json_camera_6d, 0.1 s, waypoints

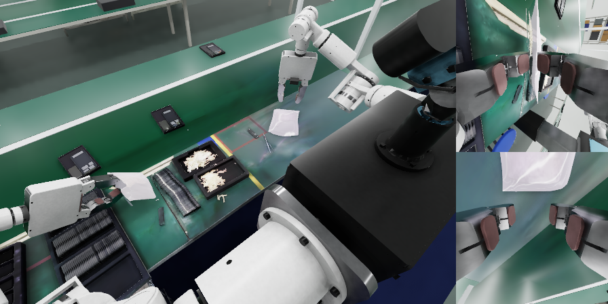R 335 -289 1249, 6 51 86, -97 -16 16, 76. L -394 133 854, 54 -11 83, 36 -86 -35, 17. Camera 832, -1 -64 -76
{"right": {"position": [0.335, -0.289, 1.249], "rotation": [-0.223, 0.842, -0.491, -0.973, -0.164, 0.161], "gripper": 0.076}, "left": {"position": [-0.394, 0.133, 0.854], "rotation": [-0.759, -0.493, 0.426, 0.364, -0.863, -0.351], "gripper": 0.017}}

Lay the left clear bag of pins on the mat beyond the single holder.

{"right": {"position": [0.331, -0.289, 1.249], "rotation": [-0.217, 0.845, -0.489, -0.975, -0.162, 0.152], "gripper": 0.076}, "left": {"position": [-0.392, 0.132, 0.855], "rotation": [-0.758, -0.493, 0.427, 0.359, -0.862, -0.358], "gripper": 0.018}}
